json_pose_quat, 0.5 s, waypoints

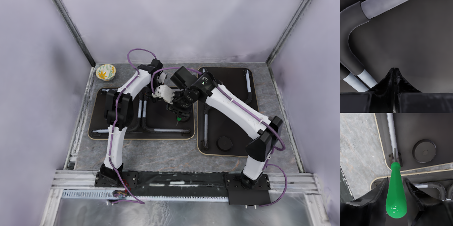R 251 9 230, 8 47 -88, 99 -15 1, 21. L 431 148 50, 15 -8 -99, -36 -93 2, 0. Camera -134 17 944, 47 4 -88, 2 -100 -3
{"right": {"position": [0.251, 0.009, 0.230], "rotation": [0.156, -0.732, -0.635, -0.191], "gripper": 0.021}, "left": {"position": [0.431, 0.148, 0.050], "rotation": [0.026, 0.980, -0.182, 0.079], "gripper": 0.000}}

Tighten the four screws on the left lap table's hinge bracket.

{"right": {"position": [0.241, 0.001, 0.210], "rotation": [0.120, -0.683, -0.707, -0.140], "gripper": 0.000}, "left": {"position": [0.418, 0.153, 0.037], "rotation": [0.008, 0.983, -0.177, 0.055]}}
